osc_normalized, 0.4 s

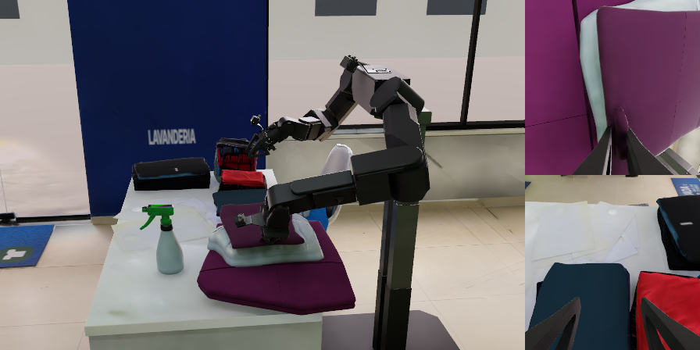R 403 -228 203, 82 6 -57, 8 -100 0, 59. L 398 411 163, 8 -50 -86, 3 -87 50, 13. Camera 552 1788 853, -9 -94 -34, -100 10 0

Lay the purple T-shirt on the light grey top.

[0.000, 0.000, 0.000, 0.000, 0.000, 0.000, -0.20, 0.007, 0.000, 0.004, -0.007, -0.007, 0.001, 0.39]
